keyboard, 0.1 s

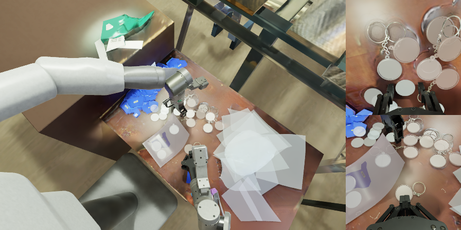R 68 720 103, -9 64 76, 99 0 12, 0. L 23 759 293, 5 100 3, 60 -1 -80, 45. Camera 773, 0 94 34, 100 0 0

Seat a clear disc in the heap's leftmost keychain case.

L> r2 s1 x1
